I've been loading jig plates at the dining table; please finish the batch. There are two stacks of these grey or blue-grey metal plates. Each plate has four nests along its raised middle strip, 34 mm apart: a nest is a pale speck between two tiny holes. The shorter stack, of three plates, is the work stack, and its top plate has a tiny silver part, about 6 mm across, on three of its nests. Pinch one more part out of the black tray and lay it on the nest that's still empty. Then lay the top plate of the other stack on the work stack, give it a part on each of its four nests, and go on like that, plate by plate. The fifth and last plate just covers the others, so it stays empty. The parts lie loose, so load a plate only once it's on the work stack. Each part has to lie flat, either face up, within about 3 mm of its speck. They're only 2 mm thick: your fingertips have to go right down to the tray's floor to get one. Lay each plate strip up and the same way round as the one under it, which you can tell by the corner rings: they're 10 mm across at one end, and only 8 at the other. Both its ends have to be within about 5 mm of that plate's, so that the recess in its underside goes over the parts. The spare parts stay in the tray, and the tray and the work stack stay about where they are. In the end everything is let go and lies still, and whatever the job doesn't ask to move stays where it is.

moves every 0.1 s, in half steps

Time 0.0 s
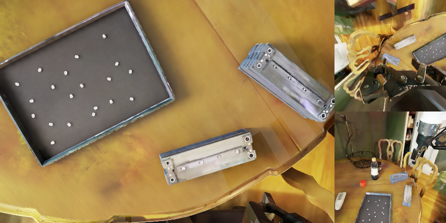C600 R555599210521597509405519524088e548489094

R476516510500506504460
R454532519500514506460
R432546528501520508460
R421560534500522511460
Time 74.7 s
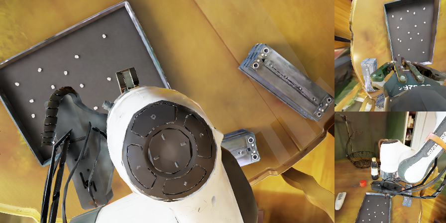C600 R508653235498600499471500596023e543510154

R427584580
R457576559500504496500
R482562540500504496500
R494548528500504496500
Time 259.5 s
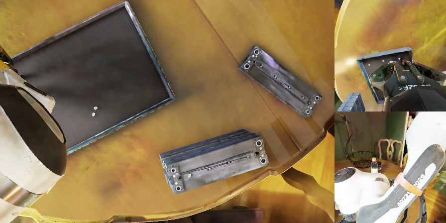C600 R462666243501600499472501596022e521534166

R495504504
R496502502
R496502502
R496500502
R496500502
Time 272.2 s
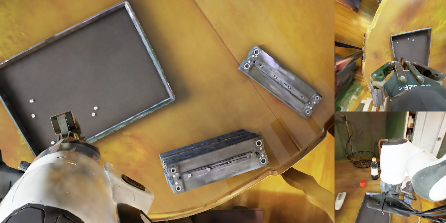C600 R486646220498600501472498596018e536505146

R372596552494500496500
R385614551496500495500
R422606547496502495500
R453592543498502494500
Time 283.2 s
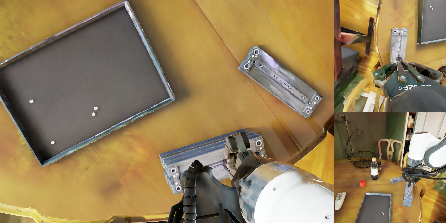C600 R548645212500600499472501596005e553495133

R501500497500500500518
R501500497500500500518
R501500497500500500516
R501500497500500500506
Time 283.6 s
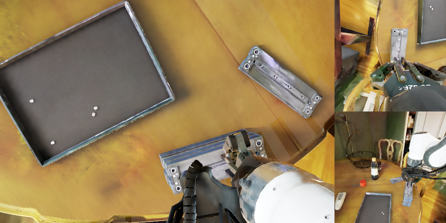C600 R548645212500600499472501596023e553495133

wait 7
R499490498
R500482500
R500468500
R500456500
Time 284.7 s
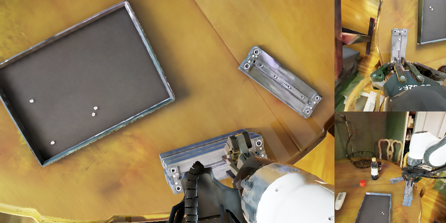C600 R548643212500600499472501596022e553495132

R461454511
R422456521
R384476533
R361496540
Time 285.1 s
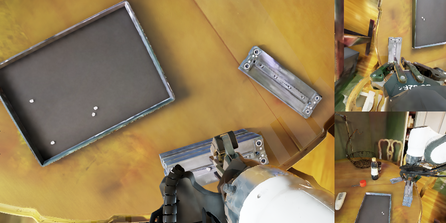C600 R539638213500600500470500595022e551494129

R352518545
R354534551
R359548556
R362556559497506499500
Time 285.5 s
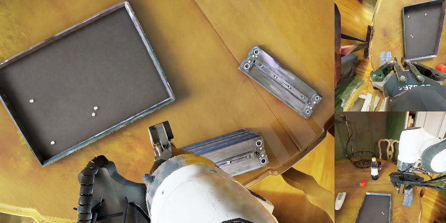C600 R517639218499600500470499595022e547496134

R360562559497506499500
R360564559497506497500
R358566560
R358568560
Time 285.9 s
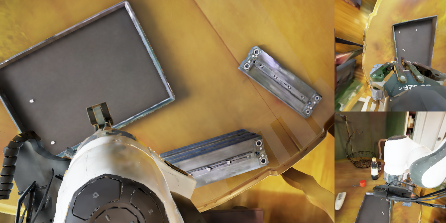C600 R498645223498600499470500596022e541503145

R359570562
R361574561
R367584561
R371592559502504495500
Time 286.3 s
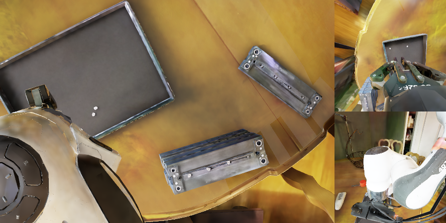C600 R478652228498600498470501596022e533513155

R407588553502504495500
R442580548502504495500
R471564540502504495500
R487552536504504494500
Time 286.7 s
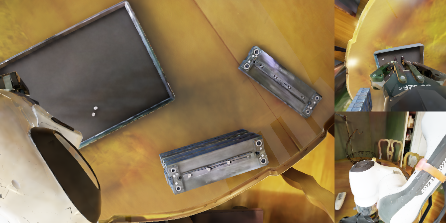C600 R469661232497600498471501596022e527522161

R491540530504504494500
R490534523504504494500
R489530520504504494500
R490530517504502494500
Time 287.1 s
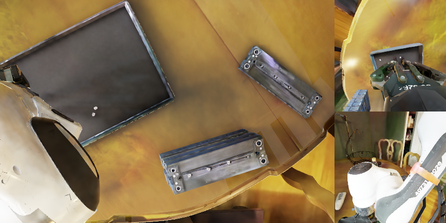C600 R468663234497600498471501596022e526524162

R491528515503502492500
R493528514503502492500
R494526511502504495500
R494524511502504495500
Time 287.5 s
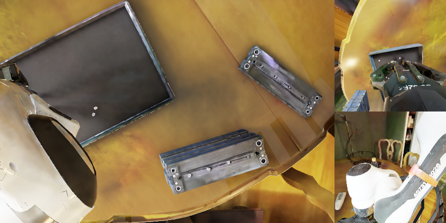C600 R468664235498600498470501596022e526525163

R496522510502504495500
R496522510502504495500
R495520509502502495500
R496516506
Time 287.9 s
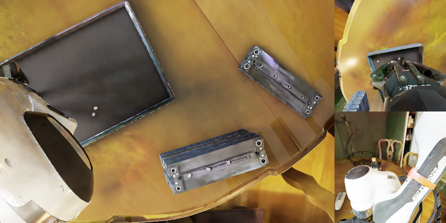C600 R467666236499600499472501596022e524527164

R497508503
hold
hold
hold
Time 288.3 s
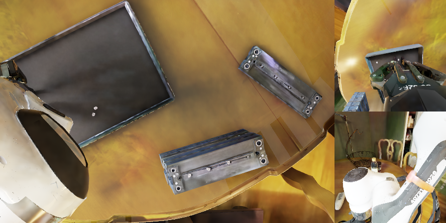C600 R467666236500600499472501596022e524528164

hold
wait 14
R501500497500500500478
R501500497500500500478
R501500497500500500482
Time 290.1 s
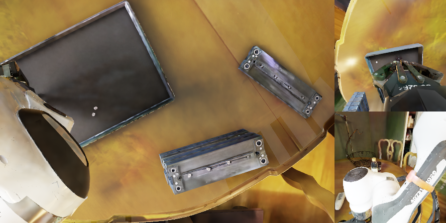C600 R467666237500600499472501596006e524528164

R500500496500500500492
hold
hold
hold
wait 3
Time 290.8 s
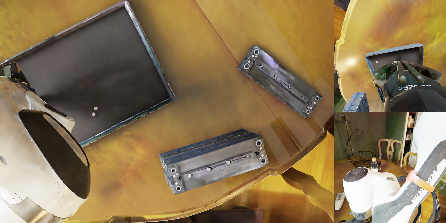C600 R467666236500600499472501596003e524528164

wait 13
R499492503
R499484503
R499470503
R502456504
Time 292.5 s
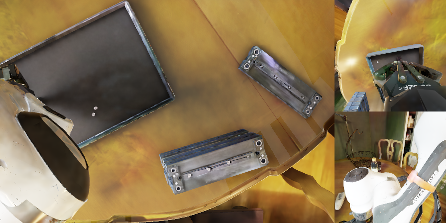C600 R467666236500600500471500596003e524527163

R539432495
R579412483
R623410469
R650412460
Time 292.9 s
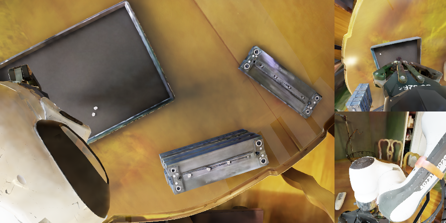C600 R476657235501600501472500596003e529519159

R662422453
R661432449
R657440446
R653442446
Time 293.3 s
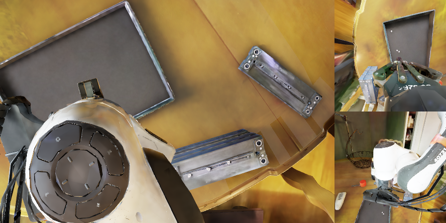C600 R500650230502600499473501596003e539508151

R651444447
R651446451
R650448454
R651450458
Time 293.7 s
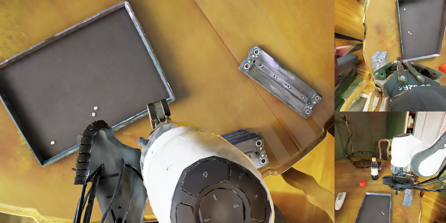C600 R523645223502600498473502596003e547500142

R652454459
R653456461
R651466462
R650474465
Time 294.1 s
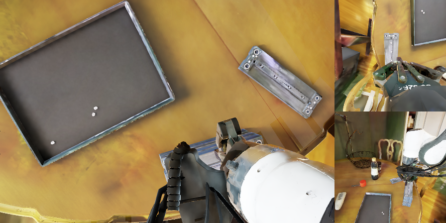C600 R546641216501600498473502596003e553496134

R603492477
R556506490
R518512501
R499514509
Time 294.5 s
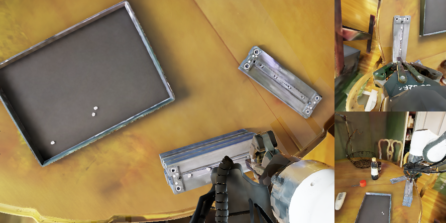C600 R556643212501600499473502596003e555495131

R497512514
R498512516
R499508518
R499506518
